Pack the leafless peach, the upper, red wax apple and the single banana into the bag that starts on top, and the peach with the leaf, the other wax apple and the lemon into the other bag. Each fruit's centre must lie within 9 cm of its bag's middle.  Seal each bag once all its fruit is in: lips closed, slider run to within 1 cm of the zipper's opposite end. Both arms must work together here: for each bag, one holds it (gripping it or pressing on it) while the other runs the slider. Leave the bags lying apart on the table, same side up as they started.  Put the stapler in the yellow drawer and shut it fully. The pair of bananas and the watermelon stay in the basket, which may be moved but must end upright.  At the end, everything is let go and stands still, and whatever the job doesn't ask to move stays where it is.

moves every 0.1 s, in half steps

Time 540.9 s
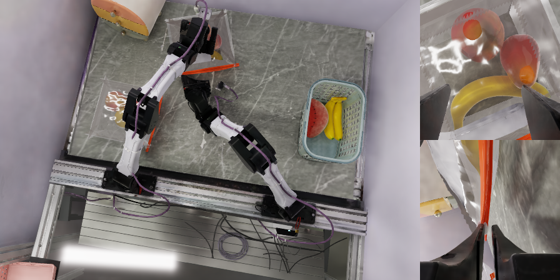C579 R477834379481535592507594466011 L493821412519567572597501475083

L494532489490500500500
L494532489490500500500
L494532489488500502500
L494532489488500502500
L492532491488500502500
L492532491490500500500
L494532489490500500500
L494532489490500500500
L494532489488500502500
L492532491490500500500
L494532489488500502500
L492532491488500502500
L492532491490500500500
L494532489490500500500
L494532489490500500500
L494532489490500500500
R493498498 L492532491490500500500
R486498499 L492532491488500502500
R487498497 L492532491488500502500
R482498497 L494532489488500502500
R476498496 L494532489490500500500
R475498497 L492532491490500500500
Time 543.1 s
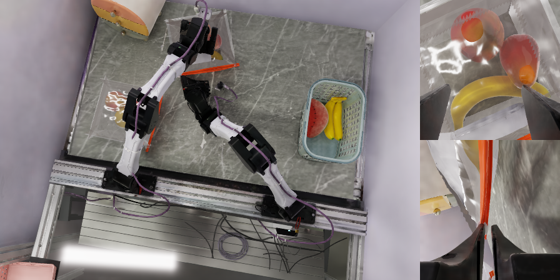C579 R476834378480536591507593465011 L493821412519567572597500475083

R472498497 L492532491490500500500
R470498498 L492532491488500502500
R474498500 L492532491488500502500
R477498503 L492532491490500500500
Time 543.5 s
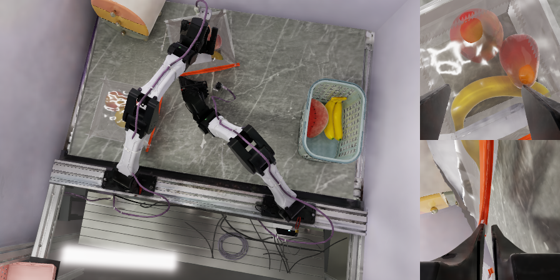C579 R475834378481537591509593464011 L493821412519567572597500475083

R477498503 L492532491490500500500
R477498503 L492532491488500502500
R477498503504500505500 L492532491488500502500
R477498503504500505500 L492532491490500500500
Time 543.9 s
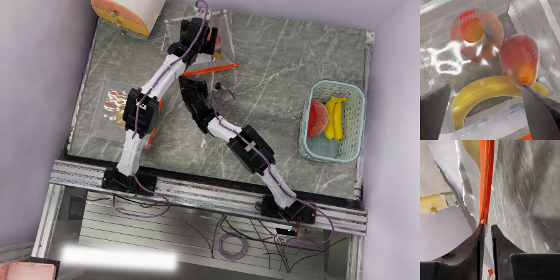C579 R474834378482537591509593465011 L493821412519567572597500475083

R478498502504500505500 L492532491490500500500
R486498501 L492532491490500500500
R489496499 L492530491490500500500
R490496498 L492532491490500500500
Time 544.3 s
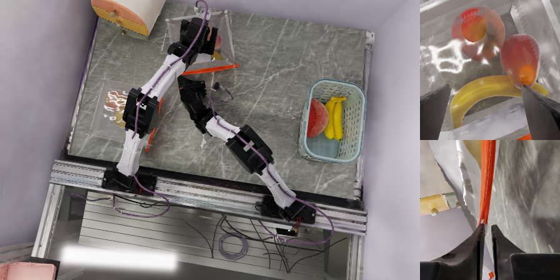C579 R473834379483535592509593466011 L493822412518567572597501475083

R492496496 L492530491490500500500
R493498498 L492532491490500500500
R493498498 L492530491490500500500
R493496498 L494530489490500500500
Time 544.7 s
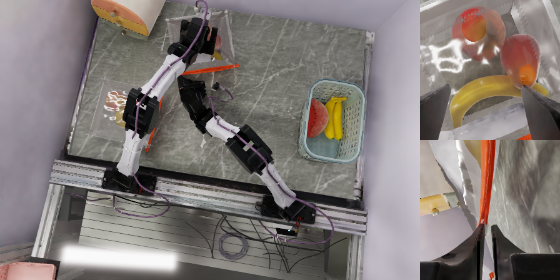C579 R473834379483535592508594466011 L493822412518567572597501475083

R495498497 L492532491490500500500
R495498497 L492530491490500500500
R495498497 L492530491490500500500
R495498497 L492530491490500500500
R495498497 L492530491490500500500
R495498497 L492530491490500500500
R495498497 L492530491490500500500
R496498498 L492530491490500500500
R496498498 L494530489490500500500
R496498498 L492530491490500500500
R496498498 L492530491490500500500
R496498498500498500520 L492530491490500500500
R496498498500498500520 L494530489490500500500
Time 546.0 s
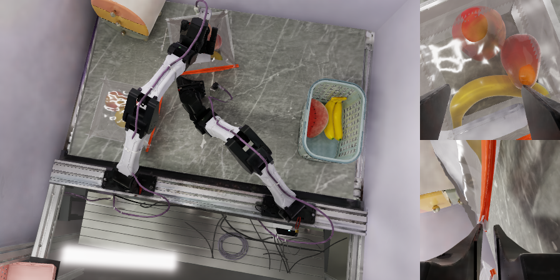C579 R469833377478534592507594467022 L493822412518567572597501475083

R503500500500500500515 L494530489490500500500
R541518518496512493500 L492530491490500500500
R565526535494520489500 L492530491490500500500
R563528533494520489500 L492530491490500500500
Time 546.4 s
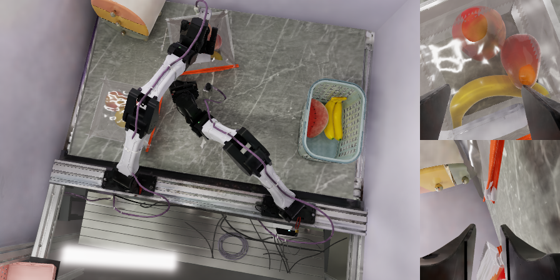C579 R465830375472532591505595469030 L493822412518567572597501475083

R554528525494518489500 L494530489490500500500
R538516490494510489500 L492530491490500500500
R524506457495504491500 L492530491490500500500
R538486436495494484500 L493490488490500500500
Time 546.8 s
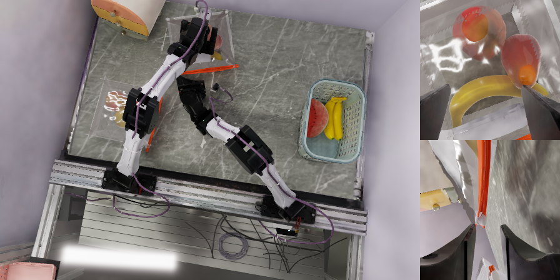C579 R473835376481536591508593465030 L493822412518567572597501475083

R539446427498482481500 L493450488490500500500
R541400427507460468500 L482418478486500501500
R544376433515438455500 L472388469487500500500
R537396444523426440494 L440368446487502500500
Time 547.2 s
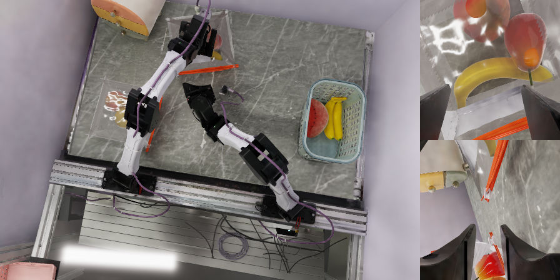C579 R481822366473538588525591468029 L490821406514578562596503474083

R533430455529424428494 L416346432489502496500
R519466454536416414490 L397322419492502494500
R510490446540410403493 L379296415497502490500
R506486441546402398489 L374296412501502489500
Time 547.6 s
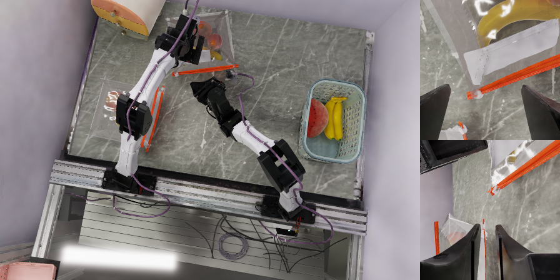C579 R488814364458538583562578496018 L475812391509589545596504473083

R510472446553398397493 L377316407500504490500
R508460450561396398492 L378360401495504494500
R506450457566394400500 L377396397492504496500
R494442464575394405500 L371428396492504496500
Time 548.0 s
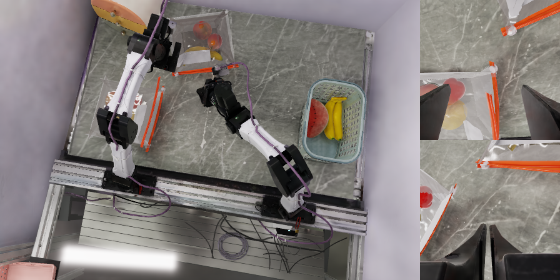C579 R492812359444545570582538542007 L455802374506595530596502472083

R485438469582394410500 L367442400495504497500
R473446470588396418495 L367448407499504496500
R466452474590396424495 L369452416503504497500
R448454478596396432500 L380464422507506496500
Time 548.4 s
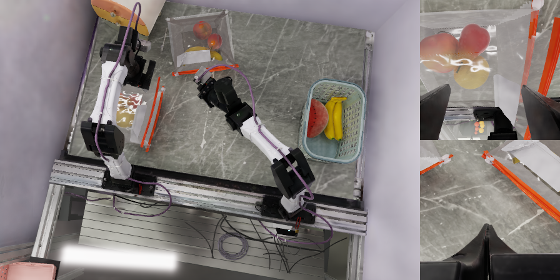C579 R492808357434548558560486579000 L433804355503599511596500474083

R434450479602394438500 L388478429509508498500
R420450480607392444500 L418496451516508497500
R415456481608390448500 L443510474523508497500
R412466484608390448500 L466526497530506496500
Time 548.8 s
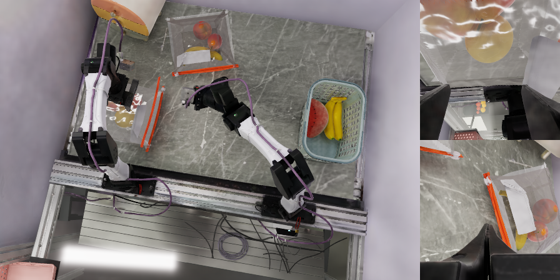C579 R486803357424545547511438578000 L420811340503600497596496472083

R412478484606390447500 L474536516539504497500
R411486480603390447500 L482510538544502497500
R412488474602388445500 L486482555547500498500
R429492470574414461500 L492468569550500498500
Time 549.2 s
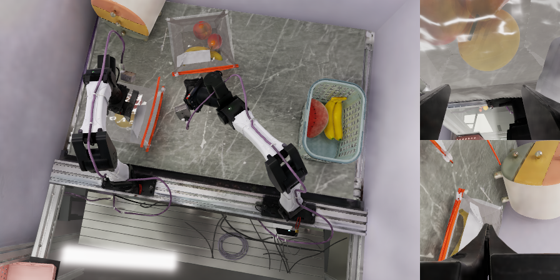C579 R478799360418548532463414535000 L418820335504600496595495470083

R448500465545440476500 L493476568547498498500
R463510461520462489500 L494486559543498499500
R467510465507472496500 L494496559542498497500
R466506468503478500500 L494506559539498497500
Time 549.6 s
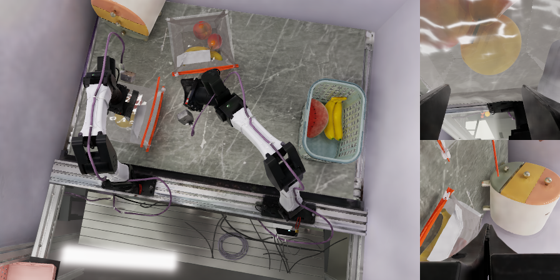C579 R476799359418551527452414517000 L418820336503600500595497470083

R468506470498480501500 L494514559536498497500
R471506474498484501500 L494512559533498496500
R482504484497490503500 L494512559530498496500
R492498494 L494512559529498497500
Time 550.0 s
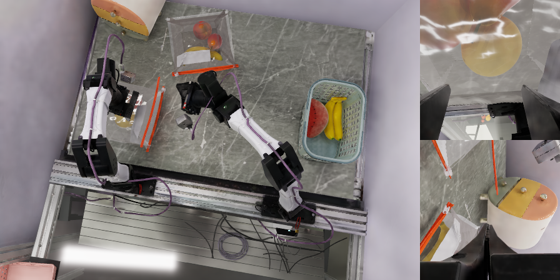C579 R472801355416551520451414513000 L418820336503600503595498470083

R498494501 L494512559527498496500
R501494504 L494512559527498496500
R502496506 L494510559527498496500
R504500505 L494512559527498496500
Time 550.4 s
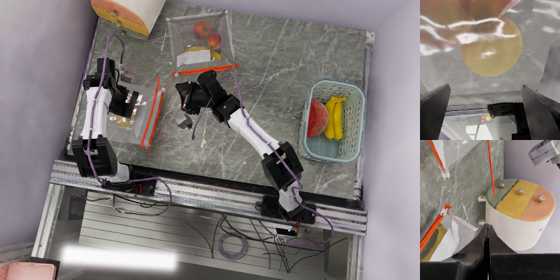C579 R472800355416550520451414513000 L418820336503600503595498470083

R504500505 L494512559527498496500
R504500505 L494512559527498496500
R503500503 L494512559527498496500
R503500503 L494512559527498496500
R504500505 L494512559527498496500
R503500503 L494512559527498496500
R500500500500500500500 L500500500500500500500
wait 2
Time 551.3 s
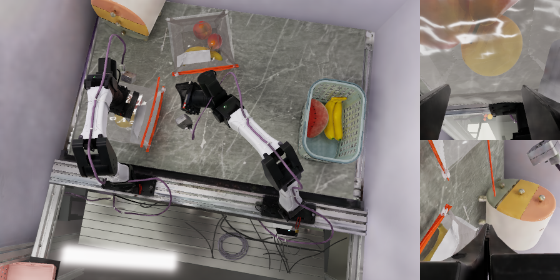C579 R472800355416550520451414514000 L418821336502600502595499468083

L499500506
L499500506505496496500
L499500506505496496500
L499506506505496496500
L499512506505496496500
L499516506505496496500
L499522506505496496500
L501526507505496496500
L499530508505496496500
L499528508506496495500
L501526507505496496500
L501526507505496496500
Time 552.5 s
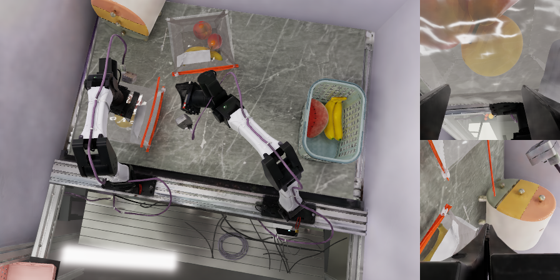C579 R472800355416550520451414514000 L418821336501600502595500468083

L501526507503496495500
L499526508503496495500
L501526507505496496500
L501526507505496496500
L499524508506496495500
L501526507503496495500
L501526507503496495500
L501526507503496495500
L499526508505496496500
L501524507505496496500
R471498506 L501526507505496496500
R442496511 L501528507505496496500
R430498513 L501530507505496496500
R417504506 L501532507505496496500
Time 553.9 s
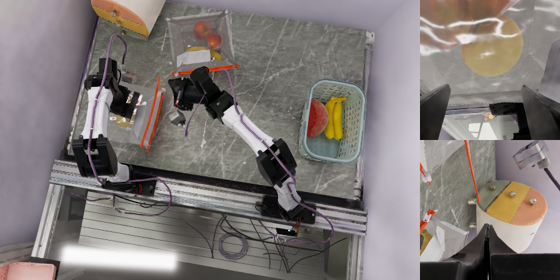C579 R464798358415548520453412510000 L418821336501600502595500468083

R417510503495504497500 L501534507505496496500
R428508507495506497500 L499534508505496496500
R437520505493508495500 L499532508505496496500
R444532504491508495500 L499532508505496496500
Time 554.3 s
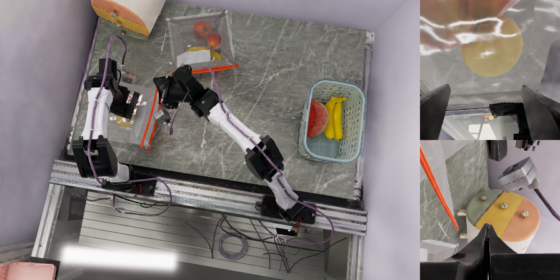C579 R451798360415548520453412508000 L418821336501600503595500468083

R473556502492508496500 L499532508505496496500
R499580496492506496500 L499532508505496496500
R524596491493506495500 L499532508505496496500
R532598492496504498500 L499532508505496496500
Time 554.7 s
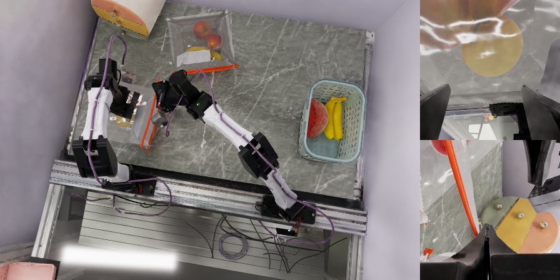C579 R450812358417552519449415513000 L418821336501600503595500468083

R524550498 L499532508505496496500
R518526506505504506500 L499532508505496496500
R509514508508504509500 L499532508505496496500
R505528506506504508500 L499532508505496496500
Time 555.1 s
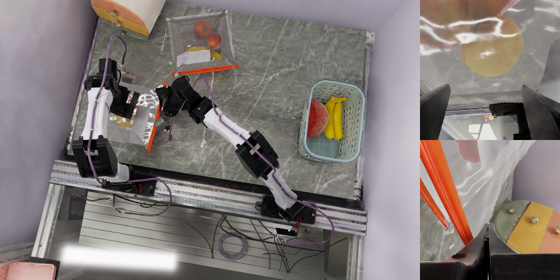C579 R451819357417552519450414512000 L418821336501600503595500468083

R505548503 L499532508505496496500
R502556506 L499532508505496496500
R504572507 L499530508505496496500
R508568506496504498500 L499532508505496496500
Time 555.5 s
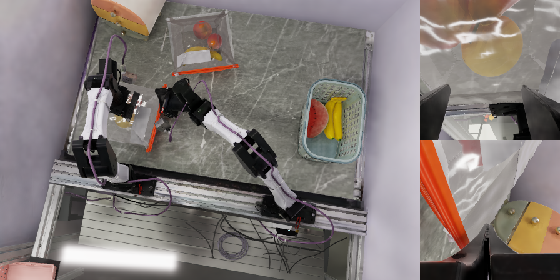C579 R450824358415549520452413510000 L418821336501600503595500468083

R513552503495504497500 L499532508505496496500
R534526498496504498500 L499532508505496496500
R556516490495504497500 L499530508505496496500
R555516489495504497500 L499530508505496496500
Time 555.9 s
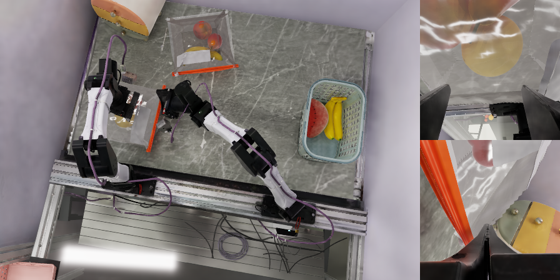C579 R452827358415548521453412509000 L418821336501600503595500468083

R563512485492502496507 L499530508505496496500
R555496489496502501507 L499530508505496496500
R550488488497500503507 L499532508505496496500
R537472501502500512512 L499530508505496496500
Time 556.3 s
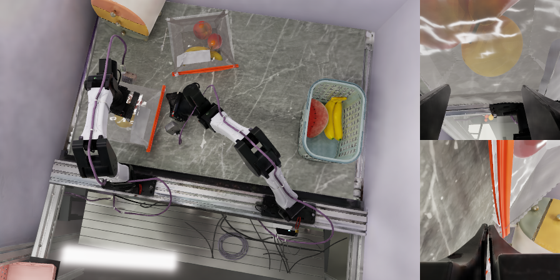C579 R460833357417552520450415515006 L418821336501600503595500468083

R523456512508498519511 L499532508505496496500
R516456513509498521508 L499532508505496496500
R512462511508498519516 L499530508505496496500
R509470511507498518516 L499530508505496496500
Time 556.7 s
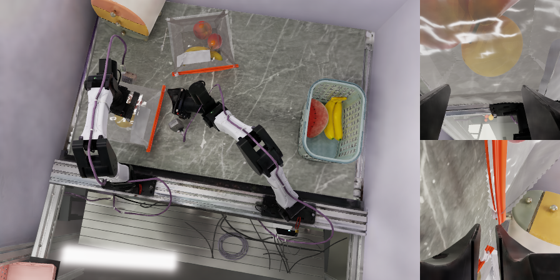C579 R462831360414546522456411511025 L418821336501600503595500468083

R508478509504498517511 L499530508505496496500
R510490510501498517500 L499532508505496496500
R511504507499500514500 L499530508505496496500
R513514503496500511500 L499530508505496496500
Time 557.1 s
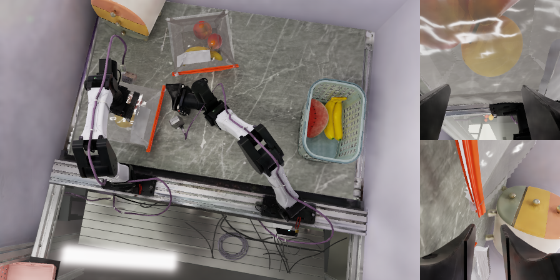C579 R462825363410538523463407506030 L418821336501600503595500468083

R513524497494500505500 L499530508505496496500
R511528491491500502500 L499532508505496496500
R511526491490500500500 L499530508505496496500
R511526491490502500500 L499530508505496496500
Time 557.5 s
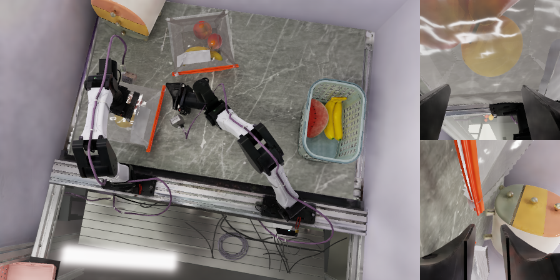C579 R462826363410536523464407506030 L418821336501600503595500468083

R511528491490502500500 L499530508505496496500
R511526491492502499500 L499530508505496496500
R507516496 L499530508505496496500
R503504500 L499530508505496496500
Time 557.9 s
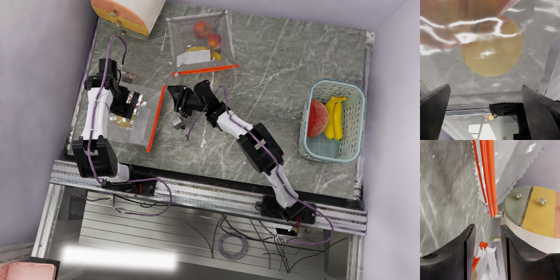C579 R463829362410537522464407510030 L418821335501600503595500468083

L499530508505496496500
L499530508505496496500
L499530508505496496500
L499530508505496496500
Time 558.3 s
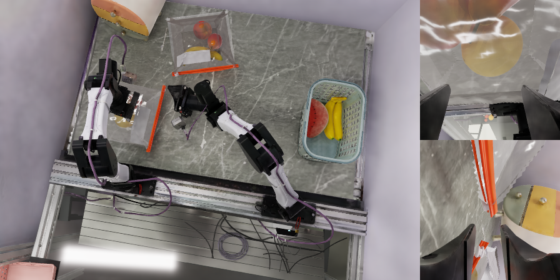C579 R463829362410537522464407510030 L418821335501600503595500468083

R486502483502498499512 L499530508505496496500
R476504468502498499512 L499530508505496496500
R476504468502500499508 L499530508505496496500
R469506466502500499508 L499530508505496496500
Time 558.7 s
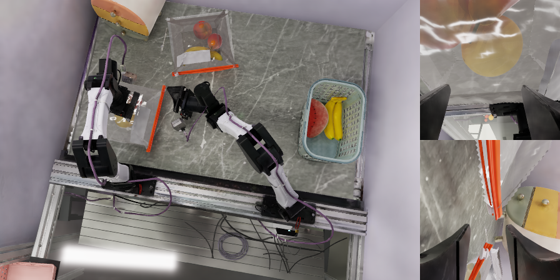C579 R462831360410538522464407511043 L418821335501600503595500468083

R462498469503500500508 L499530508505496496500
R463494474504500502506 L499530508505496496500
R471498480 L499530508505496496500
R474502487 L499530508505496496500
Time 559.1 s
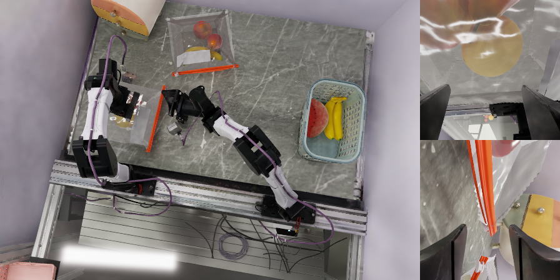C579 R458830357409536521465407509049 L418821335501600503595500468083

R477508493 L499530508505496496500
R475508497 L499530508505496496500
R469502500 L499530508505496496500
R466492502 L499530508505496496500
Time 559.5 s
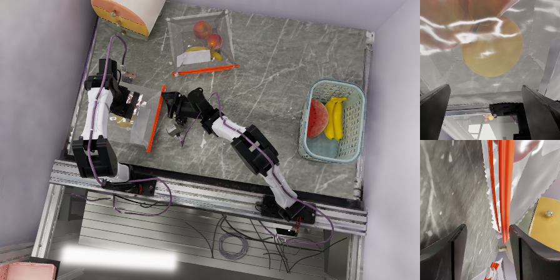C579 R457835356410538521463408511049 L418821335501600503595500468083

R467478504507502502500 L499530508505496496500
R473474504507502502500 L499530508505496496500
R477474503 L499530508505496496500
R480476504 L499530508505496496500
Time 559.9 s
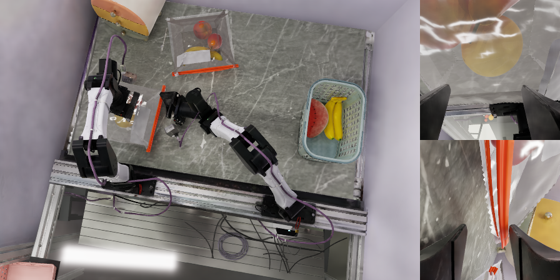C579 R456835356410538521463408511049 L418821335501600503595500468083

R478478502 L499530508505496496500
R480478501 L499530508505496496500
R482480500 L499530508505496496500
R490490498 L499530508505496496500
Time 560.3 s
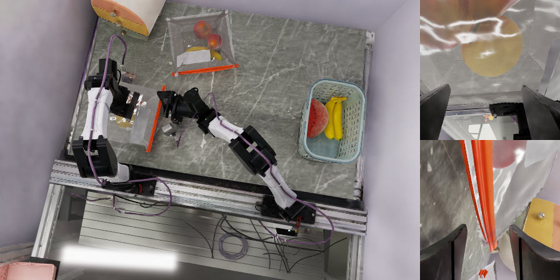C579 R453832357410536522465407508049 L418821335501600503595500468083

L499530508505496496500
R504502502 L499530508505496496500
R503500503 L499530508505496496500
L499530508505496496500
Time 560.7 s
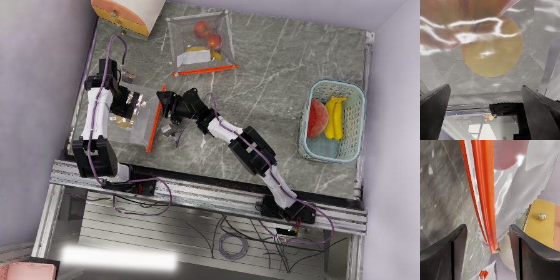C579 R453832356410537522464407509049 L418821335501600503595500468083

L499530508505496496500
R501496502 L499530508505496496500
R501498502 L499530508505496496500
L499530508505496496500
L499530508505496496500
L499530508505496496500
R501498502498500501495 L499530508505496496500
R501498502498500501495 L499530508505496496500
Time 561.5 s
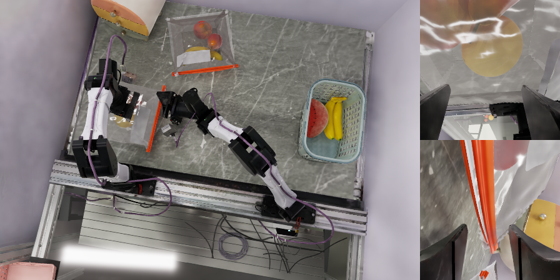C579 R453832356410538522464407509047 L418821335501600503595500468083

R501498502500500500494 L499530508505496496500
R501496502501500502494 L499530508505496496500
R501498502500500500494 L499530508505496496500
R501498502500500500494 L499530508505496496500
